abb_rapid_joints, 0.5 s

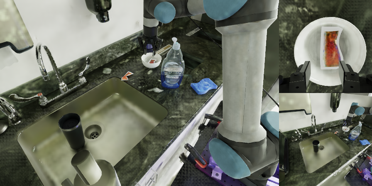R joints -206 -64 87 -113 -90 41, 639 -163 93, -1 1 -100, -92 -39 0, 40. Camera 116 489 576, 49 -53 -69, -74 -67 -1
MoveAbsJ [-206.0,-63.6,87.1,-112.9,-90.0,40.7], vmax, fine, tool0;
g_MoveTo 39.6;

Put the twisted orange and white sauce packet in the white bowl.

MoveAbsJ [-206.0,-64.0,87.1,-113.0,-90.0,40.8], vmax, fine, tool0;
g_MoveTo 39.5;
